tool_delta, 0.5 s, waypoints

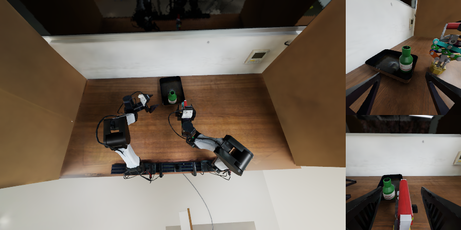R 68 701 336, 3 4 100, 100 0 -3, 76. L -140 772 417, 83 19 53, 54 0 -84, 89. Camera 910, -1 93 37, 100 1 0

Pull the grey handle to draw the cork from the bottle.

R502500498500501501520 L500500500500500500501
